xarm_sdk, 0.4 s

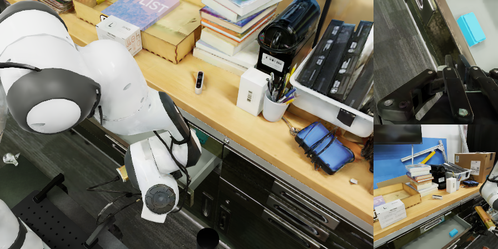R 430 -87 187, 43 47 -77, 89 -38 26, 9. Camera 37 -542 1157, 48 43 -76, 66 -75 0
arm.set_servo_cartesian([429.8, -86.7, 187.0, 161.6, -35.4, 77.6])
arm.set_gripper_position(93)

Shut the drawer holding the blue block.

arm.set_servo_cartesian([431.7, -83.9, 147.9, 160.8, -37.2, 77.6])
arm.set_gripper_position(99)
